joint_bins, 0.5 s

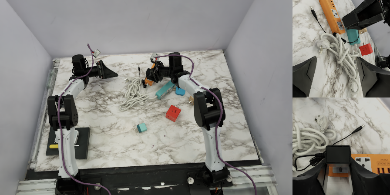R joints 13 136 102 2 -45 -26, 563 -63 74, 42 83 -37, 89 -45 1, 35. L joints 0 151 117 12 74 -32, 569 135 90, 24 -96 -11, -55 -23 80, 75. Camera -3 -21 889, 45 -1 -89, -6 -100 -1

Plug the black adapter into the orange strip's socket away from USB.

128 128 127 129 128 129 0 128 128 128 128 128 128 213
